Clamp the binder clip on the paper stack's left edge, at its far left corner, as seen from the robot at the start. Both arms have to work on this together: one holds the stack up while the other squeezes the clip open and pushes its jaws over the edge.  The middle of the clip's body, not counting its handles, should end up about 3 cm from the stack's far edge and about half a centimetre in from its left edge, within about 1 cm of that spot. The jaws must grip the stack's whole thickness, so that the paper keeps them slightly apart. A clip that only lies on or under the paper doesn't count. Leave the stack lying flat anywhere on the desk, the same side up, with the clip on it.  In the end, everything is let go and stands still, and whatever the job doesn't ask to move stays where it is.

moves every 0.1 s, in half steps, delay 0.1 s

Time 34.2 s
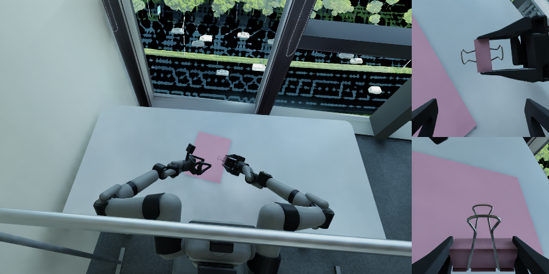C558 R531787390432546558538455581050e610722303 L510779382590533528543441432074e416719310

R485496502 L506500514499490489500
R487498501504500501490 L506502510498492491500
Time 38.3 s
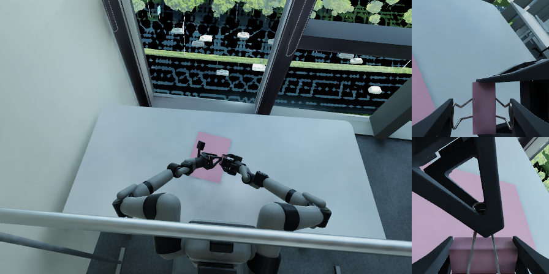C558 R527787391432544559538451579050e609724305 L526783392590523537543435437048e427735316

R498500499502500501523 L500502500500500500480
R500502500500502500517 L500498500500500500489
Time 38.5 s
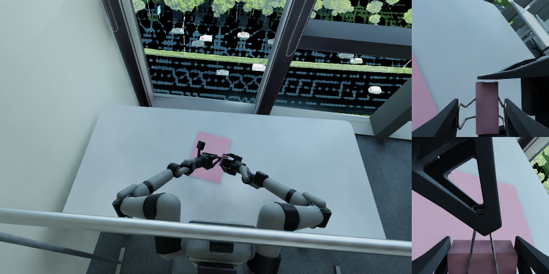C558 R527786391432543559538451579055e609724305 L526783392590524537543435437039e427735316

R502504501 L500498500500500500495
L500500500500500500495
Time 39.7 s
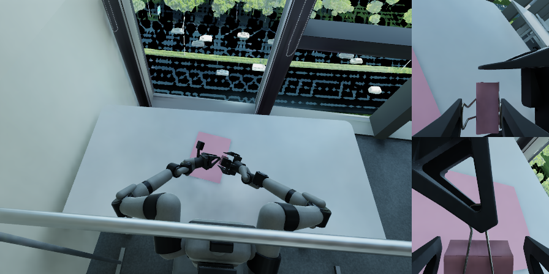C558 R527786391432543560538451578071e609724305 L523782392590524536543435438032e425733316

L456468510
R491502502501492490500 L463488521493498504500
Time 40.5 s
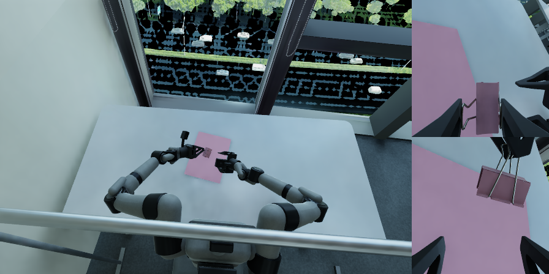C558 R521787392434554552518444581065e606722309 L502782405584539537554431451032e423724318

R484502504502490486500 L473498538493496504500
R483506501501486482500 L465508544486496504500
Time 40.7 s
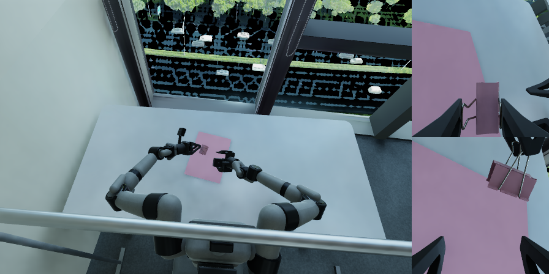C558 R520788392435556550513443581065e605721311 L498782409583542537556431454032e424723321

R477502506502482478500 L451508557485492508500
R484498506502488484500 L470498541492496506500
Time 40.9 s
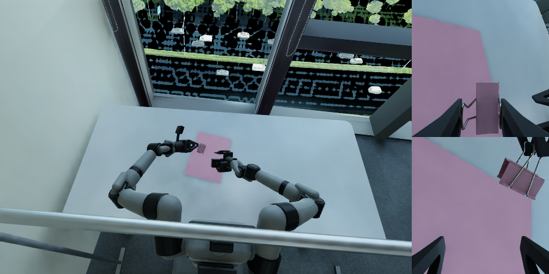C558 R518789392436561547505442581065e603721313 L493784413581547537559430460032e426723323

R486500506504490487494 L477498537493498504500
R485506502503486482494 L467508543488496505500
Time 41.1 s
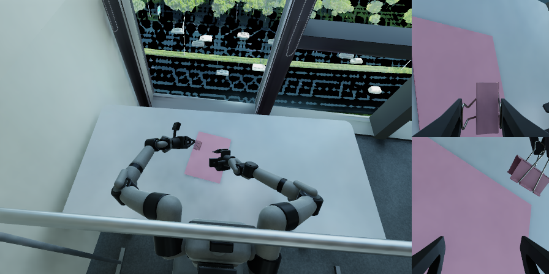C558 R517788393437563546500441581065e602720315 L490784417579549537561431462032e428722325

R479506502502484478500 L451508557485492508500
R484498506502490486500 L474498540491496504500
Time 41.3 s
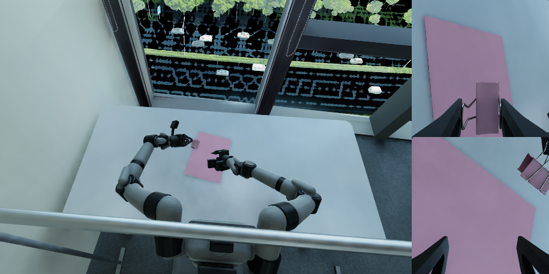C558 R515789393439567543491441580059e601719316 L484786421576555535565430468032e432721330

R484498506502490486500 L483494539491498502500
R486506504502486480500 L473504542488498505500
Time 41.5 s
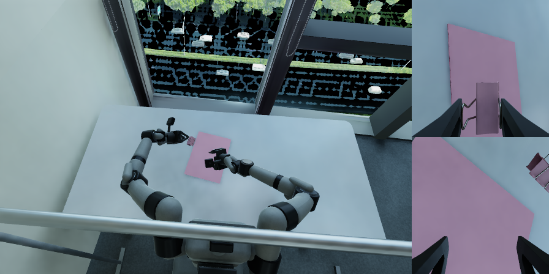C558 R513789394440568542487440579059e599719318 L480787425574557536567431472032e436720333

R479504507502484478500 L464496554493496509500
R484496506502490486500 L490494535493498502500
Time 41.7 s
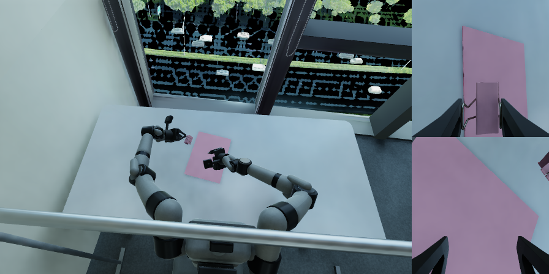C558 R512790394444573539478441578059e597718320 L474788430571562534570433476032e445717340

R495498503502494494500 L523498513491500495500e546520519
R489506503502488484494 L526514497493502496500
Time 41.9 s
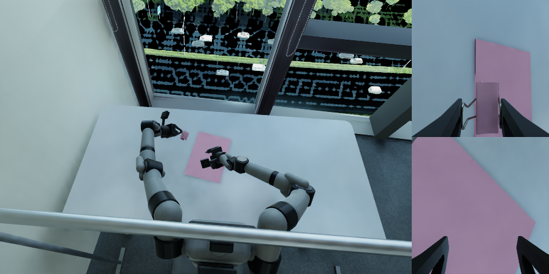C558 R510789395445574538474441577059e595717322 L471786434569564535572434478032e452714343

R477510506502480470494 L515518490
R459502507503474468493 L507502498
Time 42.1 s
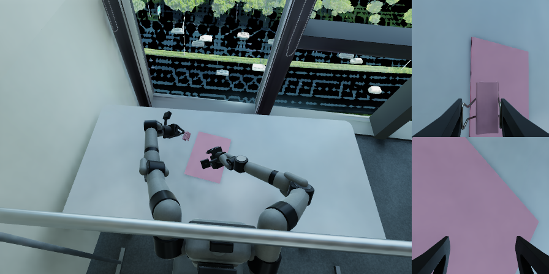C558 R510792395450579536467444576055e594716323 L474788434570563532571432480032e455718344

R456494510507474469500 L503494503
R464502511505476466495 L504494501
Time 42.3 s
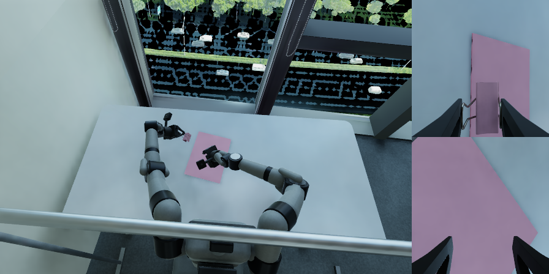C558 R506791396456583534454447571051e589715327 L474789433570564532571432480032e455718344

R467506507503476466500 L504494501
R464500511505474468495 L502498501
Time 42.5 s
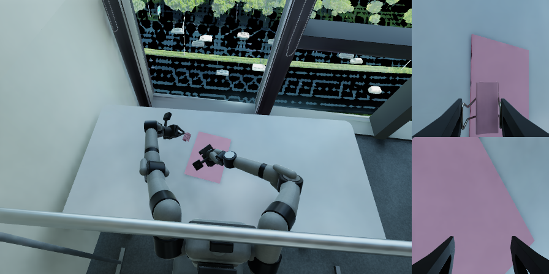C558 R504792397461587532445451568049e585713329 L474788433570563532570432480032e455718344

R462500508505474468500
R463502506503474466494
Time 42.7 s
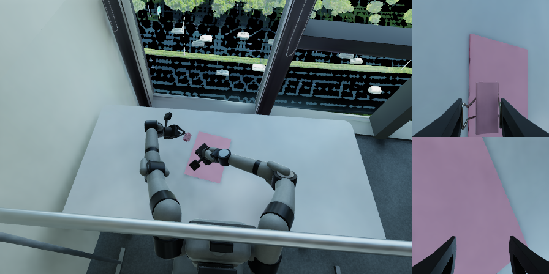C558 R500793398471591530433458561045e578711333 L475788433571563532570432480032e455718344

R461502506503474466500
R460500508505474468495
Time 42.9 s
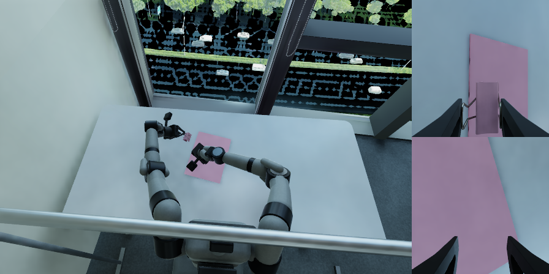C558 R498793399477593529426464556042e573710335 L475788433571563532570432480032e455718344

R462502508505474468500
R478502504502484480500
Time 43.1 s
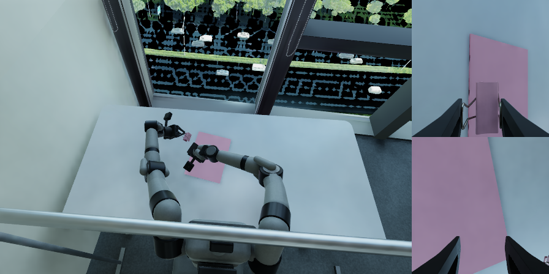C558 R494794400485594529418472549039e567709337 L475788433571563532570432480032e455718344

R479500502501486482500
R486504504502484478500
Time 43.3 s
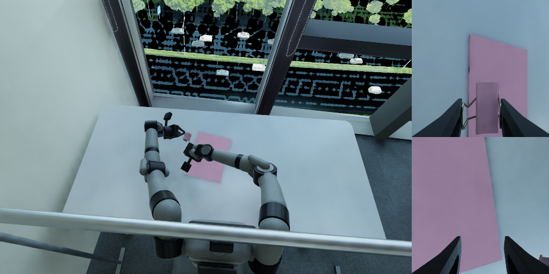C558 R491794401491595529412479543037e560709338 L475788433571563532570431480032e455718344

R480502505504484478500
R484498499501490488500
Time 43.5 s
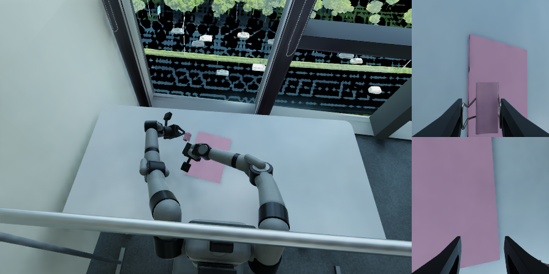C558 R490795402497595530409485538037e556708338 L475788433571563532570431480032e455718344

R491498502501492488493
R496500505502492486493
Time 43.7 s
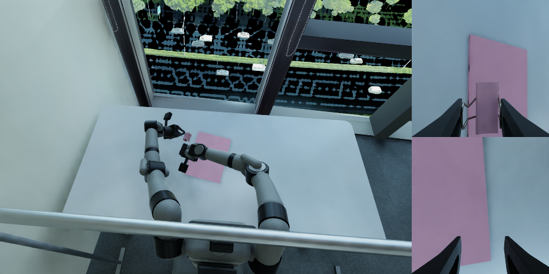C558 R487794401499595530407488535036e553708338 L475788433571563532570431480032e455718344

R496502505502492486500
R488500499499490487500
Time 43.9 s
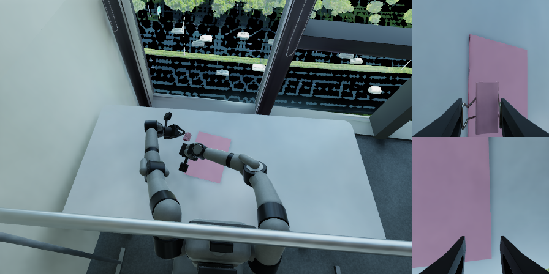C558 R487795402502595531406491533030e551708338 L475788433571563532570431480032e455718344

R492502500499490487500
R495502503501492488500
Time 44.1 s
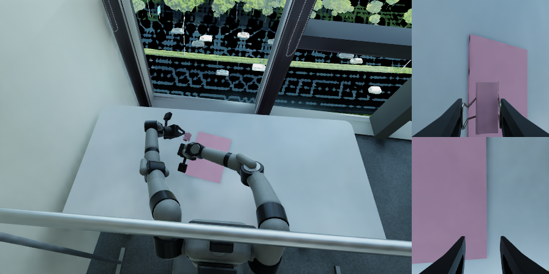C558 R486794402504595531405494531030e549708338 L475788433571563532570431480032e455718344

R496502501500494492500
R499502498499496496500
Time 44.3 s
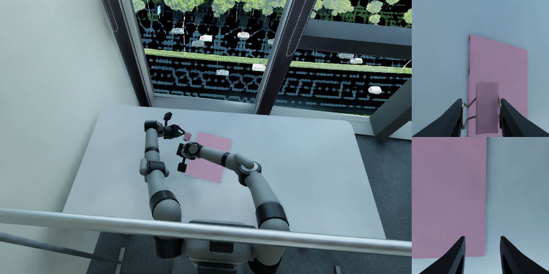C558 R485794403507594532404497528030e546708338 L475788433571563532570431480032e455718344

R503502497
R506502500
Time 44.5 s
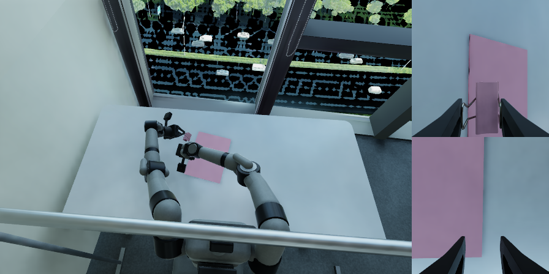C558 R484794403507594532404498528030e545708338 L475788433571563532570431480032e455718344

R506502500
R506502500
R504502499
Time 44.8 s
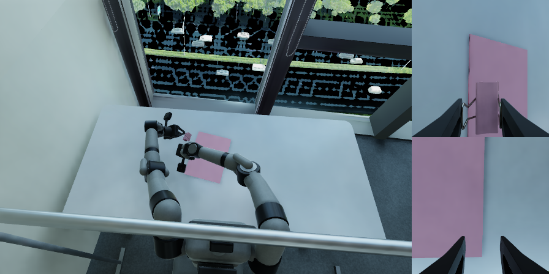C558 R484794403507594532404498527030e545708338 L475788433571563532570431480032e455718344

hold
hold
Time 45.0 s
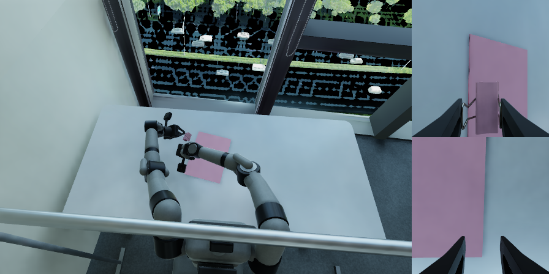C558 R484794403507594532404498527030e545708338 L475788433571563532570431480032e455718344

R505528504
R505550505
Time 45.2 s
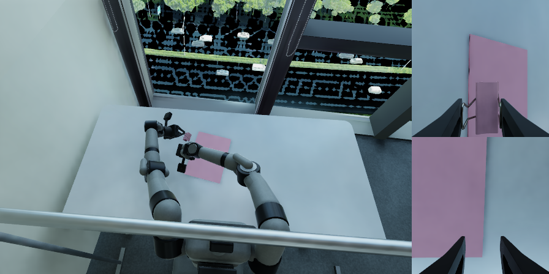C558 R485795403508594532404499527030e545708338 L475788433571563532570431480032e455718344

R502558501
R491542495
